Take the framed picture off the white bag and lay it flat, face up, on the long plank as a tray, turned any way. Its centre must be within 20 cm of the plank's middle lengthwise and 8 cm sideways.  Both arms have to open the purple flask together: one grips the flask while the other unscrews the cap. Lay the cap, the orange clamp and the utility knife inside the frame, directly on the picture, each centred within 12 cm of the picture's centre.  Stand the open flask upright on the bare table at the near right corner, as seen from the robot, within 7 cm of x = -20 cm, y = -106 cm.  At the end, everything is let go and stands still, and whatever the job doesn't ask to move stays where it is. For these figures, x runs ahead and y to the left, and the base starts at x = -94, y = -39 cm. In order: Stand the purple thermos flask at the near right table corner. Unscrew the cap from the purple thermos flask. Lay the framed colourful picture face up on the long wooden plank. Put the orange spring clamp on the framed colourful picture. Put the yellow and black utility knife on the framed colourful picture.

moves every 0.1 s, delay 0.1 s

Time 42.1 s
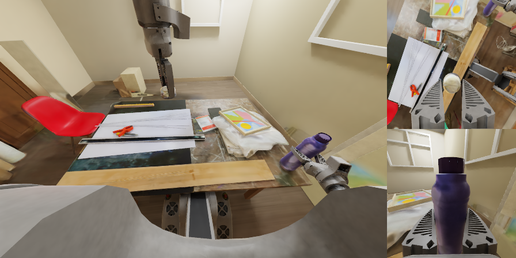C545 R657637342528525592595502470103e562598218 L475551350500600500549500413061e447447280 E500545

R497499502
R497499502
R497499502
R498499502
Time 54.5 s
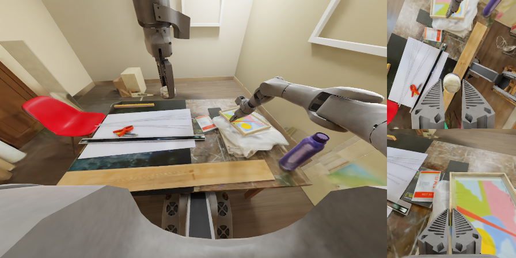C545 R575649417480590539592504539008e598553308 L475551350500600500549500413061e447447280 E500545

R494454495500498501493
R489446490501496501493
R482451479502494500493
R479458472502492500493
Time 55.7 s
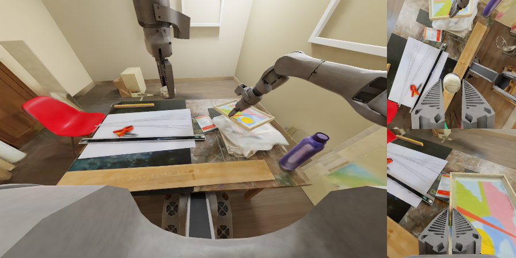C545 R563623401473589537585504552008e612543301 L475551350500600500549500413061e447447280 E500545

R500497502
R500497502
R500498501
hold
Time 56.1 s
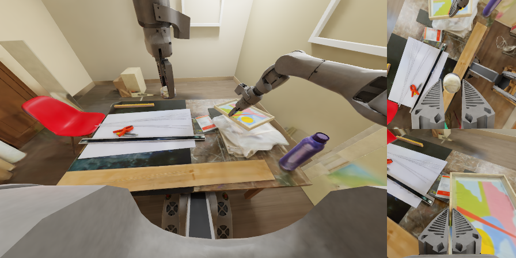C545 R563622402473589537585504552008e612543302 L475551350500600500549500413061e447447280 E500545

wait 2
R494501500500498500493e499500501
R478506499502494499493e496501503
R458513496503489497493e492502506
R435519490505484496493e487502510
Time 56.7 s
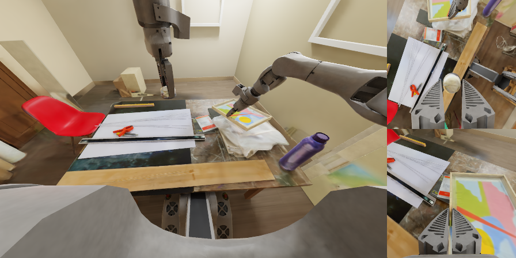C545 R555625401472589536581502558008e611543303 L475551350500600500549500413061e447447280 E500545

R416521482507480496493e484502513
R401523468507476498493e481501514
R393526452506474499493e479500516
R393527436506473500493e477498516
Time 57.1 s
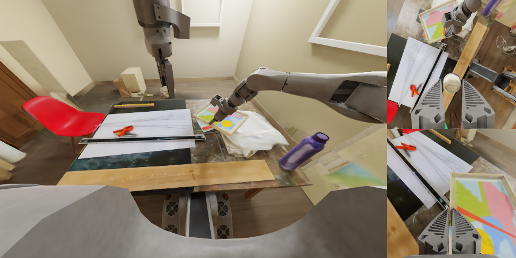C545 R520637388465587534559492580008e604544308 L475551350500600500549500413061e447447280 E500545

R398528417505472501493e477496516
R410528401503472502493e477494515
R428526391500474502493e477492514
R448524388499476502493e478491513
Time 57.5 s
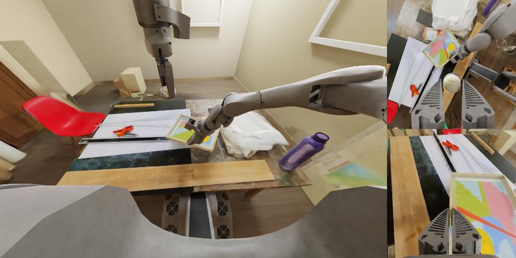C545 R485651350453586522526490596008e596542313 L475551350500600500549500413061e447447280 E500545

R468522390497479502493e481489512
R485518399496483501493e483489510
R498514413496487500493e485489509
R506510428496490500493e488490507
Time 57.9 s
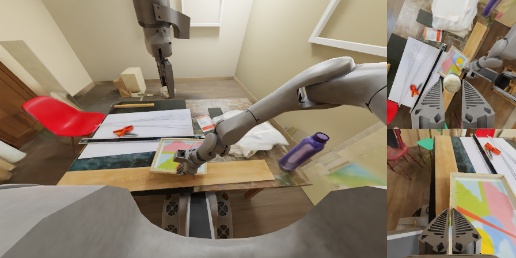C545 R479659309449586505502496600008e590538317 L475551350500600500549500413061e447447280 E500545

R508506448497493500493e491492505
R506503471498496500493e494495503
R503501488e497498501
R501501497
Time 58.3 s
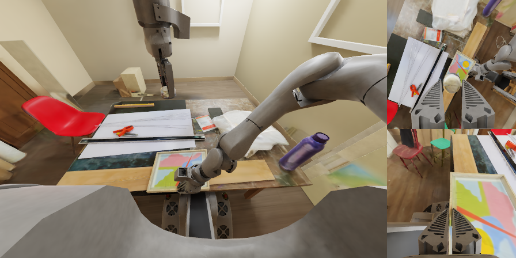C545 R481661295449586499496499600008e587536319 L475551350500600500549500413061e447447280 E500545

hold
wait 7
R501507500
R501512500500499500493
R501512499
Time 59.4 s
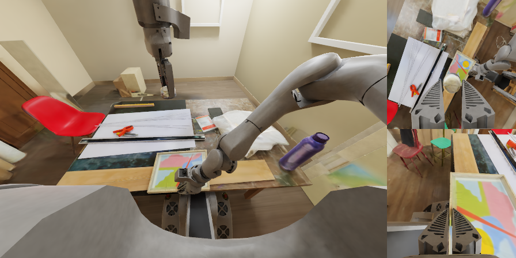C545 R482664295449586499496499600008e587537318 L475551350500600500549500413061e447447280 E500545

R500506498
R500505498500499500493
R500506498
R500507498
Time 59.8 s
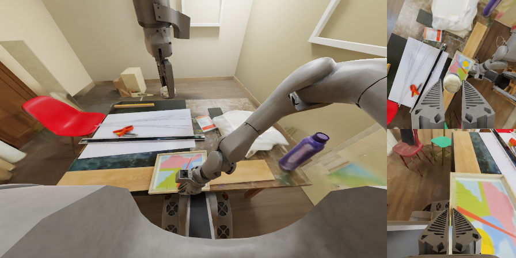C545 R482666296449586499495498600008e587539318 L475551350500600500549500413061e447447280 E500545

R500506498499499500493
R500505498
R500505498
R500505498
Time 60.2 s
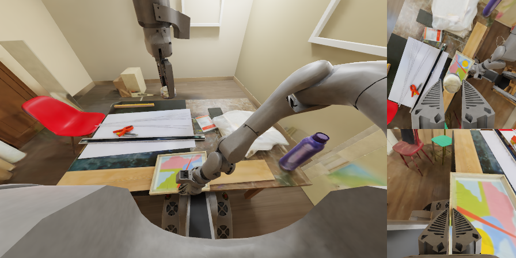C545 R482668296450586498494499600008e586540318 L475551350500600500549500413061e447447280 E500545

R499503498
R499501498
R499500498
hold
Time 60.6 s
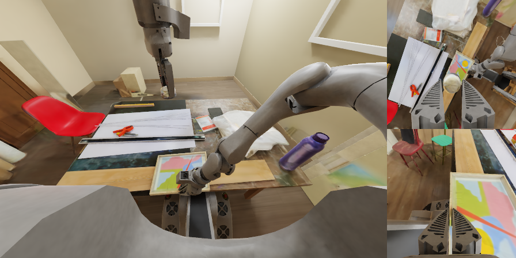C545 R482669295450586498494499600008e586541318 L475551350500600500549500413061e447447280 E500545

hold
hold
R499500499500499500529
R500500500500499500529
R500500500500500500522
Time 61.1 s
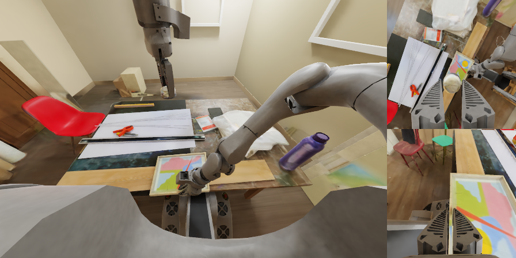C545 R482669295449586497493499600032e586541318 L475551350500600500549500413061e447447280 E500545

hold
hold
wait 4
R507488500
R513477501
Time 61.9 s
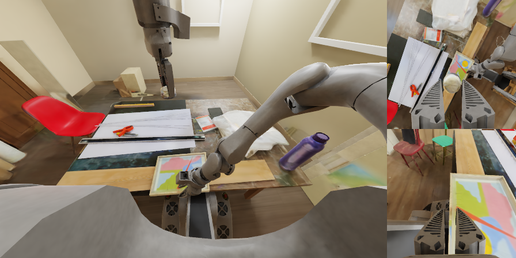C545 R482668295449586497493499600035e587539318 L475551350500600500549500413061e447447280 E500545

R515467513
R514462522
R508466527
R503472527
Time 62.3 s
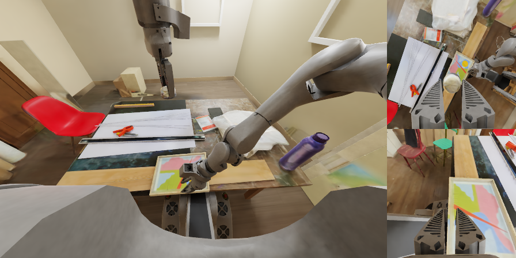C545 R487655299449586497493500600035e593528318 L475551350500600500549500413061e447447280 E500545

R500484518
R500494508
R500499502
R500499502
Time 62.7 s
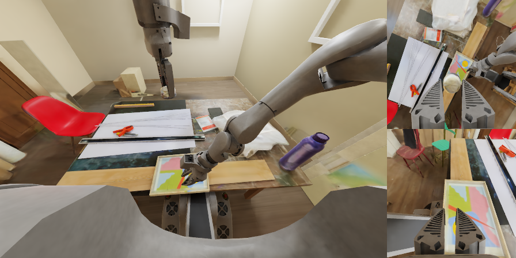C545 R487651304449586497493499600035e595523317 L475551350500600500549500413061e447447280 E500545

R500499502
R500499502
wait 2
R504499511501502499500e502498499
R514497540503508498500e512496494
R531493577506516496500e524494487
R554487607508524494500e535493480
R578479621508531493500e542492472
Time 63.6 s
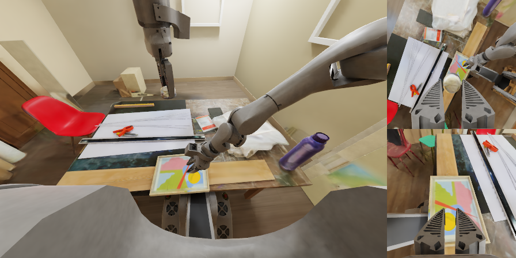C545 R499648330455589513513492599035e603521312 L475551350500600500549500413061e447447280 E500545

R601470622507536494500e545494465
R619463611506538496500e546496458
R630460589504539497500e542499454
R630461563501537500500e536502453
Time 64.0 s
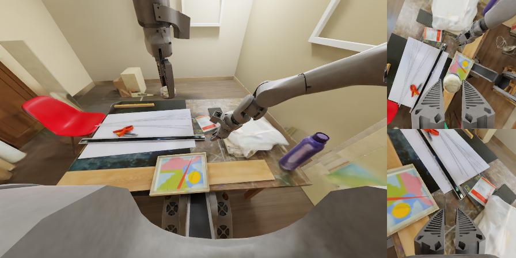C545 R543635373475589538560483579035e618520298 L475551350500600500549500413061e447447280 E500545

R621466539500534502500e530505455
R602472520499529503500e522507461
R577480508499522503500e515507470
R546490501499514503500e508505481
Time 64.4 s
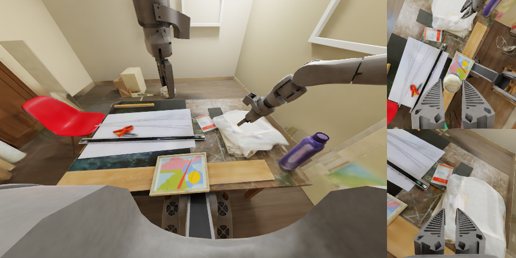C545 R583623384489589544586486549035e628521283 L475551350500600500549500413061e447447280 E500545

R518496499500506501500e503502492
R505499500
hold
hold
